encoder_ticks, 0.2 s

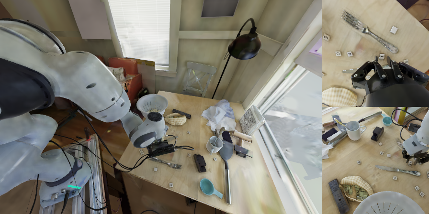R joints -24 24 10 -142 -21 165 -68, 450 -78 29, -1 0 -100, -96 26 1, 39. Camera 330 -358 709, 35 64 -68, 87 -49 -2
1780,2326,2161,431,1811,3928,1279,39

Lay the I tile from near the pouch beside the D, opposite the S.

1799,2342,2145,440,1803,3934,1303,39
